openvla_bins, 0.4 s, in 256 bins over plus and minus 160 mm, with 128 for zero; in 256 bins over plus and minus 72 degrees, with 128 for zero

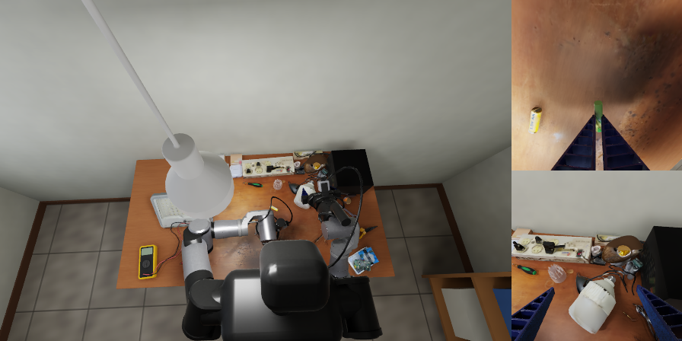R 270 76 1161, -15 -52 84, 98 -18 6, 103. L 37 331 1268, 2 39 92, 38 85 -37, 9. Camera 1336, -2 -40 -92

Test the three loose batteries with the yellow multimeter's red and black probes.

128 128 128 128 128 128 255 102 112 136 128 121 112 0
